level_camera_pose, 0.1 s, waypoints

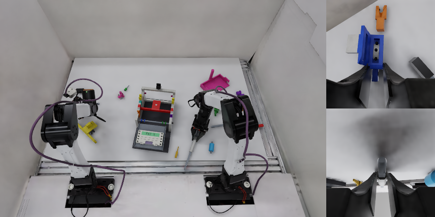R 164 933 400, -14 94 -32, 92 1 -38, 16. L -474 924 543, -80 51 33, 46 17 87, 20. Camera 946, 0 85 53, 100 0 0
R541733350486594468592501462016 L381731386420551533546517587020

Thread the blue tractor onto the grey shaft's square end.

R541731350487594469592501462000 L381729386420551532546516587000
